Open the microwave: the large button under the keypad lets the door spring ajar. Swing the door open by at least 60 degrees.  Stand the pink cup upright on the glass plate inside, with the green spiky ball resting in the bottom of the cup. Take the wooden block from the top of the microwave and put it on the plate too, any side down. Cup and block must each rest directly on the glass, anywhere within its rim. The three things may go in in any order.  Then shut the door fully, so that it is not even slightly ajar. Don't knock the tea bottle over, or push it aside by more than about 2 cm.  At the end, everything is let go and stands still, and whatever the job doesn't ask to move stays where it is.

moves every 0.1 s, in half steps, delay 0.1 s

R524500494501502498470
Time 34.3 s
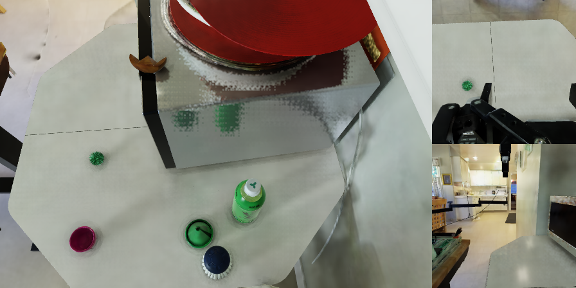C564 R375595371500600497496503600083e257513366

R548502487500504494470
R575502478502506490472
R598500470500508489483
R609498463500510489492
R588498468498508493500
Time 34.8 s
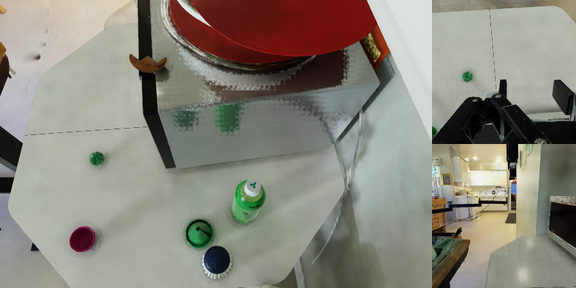C564 R385596369506600498499502600053e262511366

R590498469499508491500
R595498466497508490500
R605496464498510488500
R589496466497508490500
R593496466497508490500
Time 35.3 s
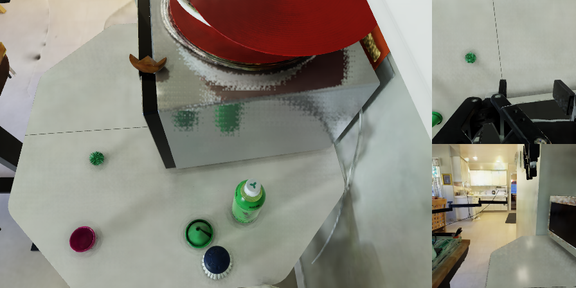C564 R399597365511599499503501600053e273509366

R598496465497508490500
R605496462498510488500
R590496467497508490500
R593498466497508490500
R598498465498510488500
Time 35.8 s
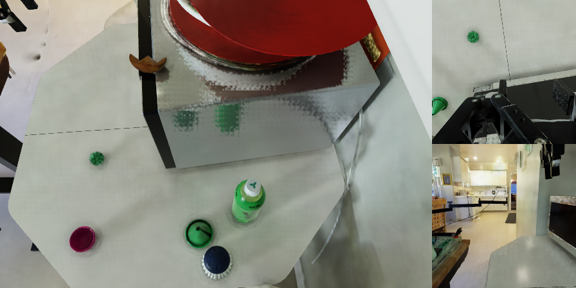C564 R413597361517599498507500600053e285508366

R607496463496510488500
R590496467497508490500
R595498466497508490500
R599498466498510488500
R607498463497510486500
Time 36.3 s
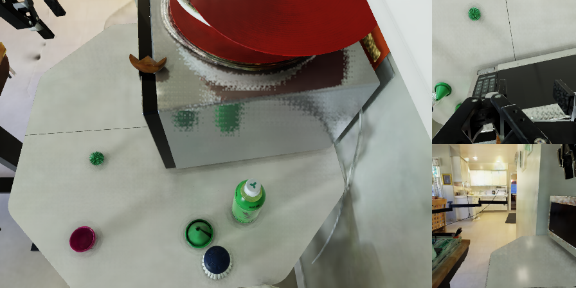C564 R428597357523597497512500599053e296509366

R590498467497508490500
R593498466497508490500
R599498466498510488500
R609496463497510486500
R592498468498508488500
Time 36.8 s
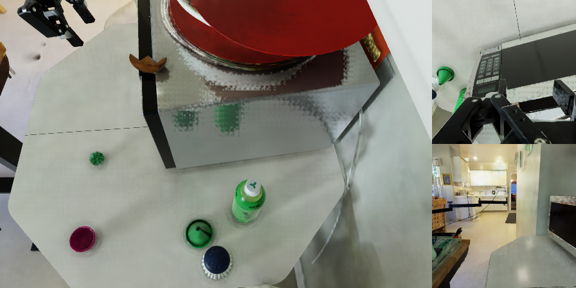C564 R443597353529596495516500599053e307511365

R587498470497508490500
R580498471497508490500
R575494474499506491500
R568494475498506493500
R558494478498506493500
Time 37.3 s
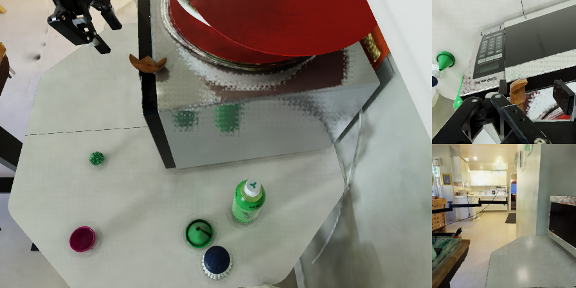C564 R454598349533594494519500598053e316514365

R550494481498504493500
R543494483498504495500
R539494483498504495500
R536494484498504495500
R536494484498504495500
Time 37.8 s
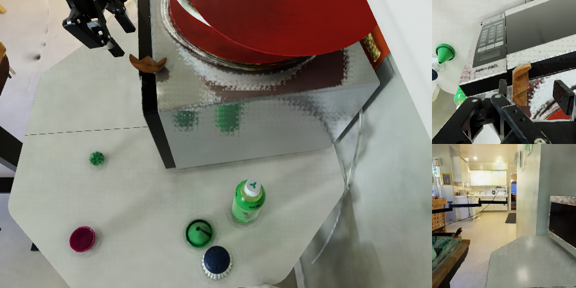C564 R460598348535594493521499598053e320516365

R534496483498504495500
R530496484
R525496486
R520494487
R516494487
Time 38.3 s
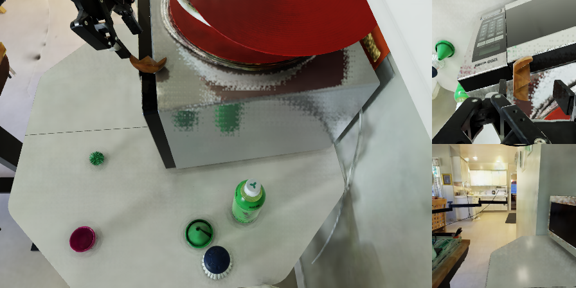C564 R462598347536593493522499598053e322517365

R513494488
R513494488
R511494489
R509496493
R506500496
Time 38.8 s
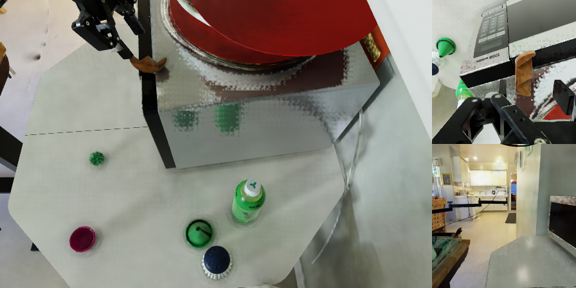C564 R464597346537593492523500597053e323518364

hold
hold
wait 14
R511514500500496500500
R522526498500492500500
R527532498500490500500
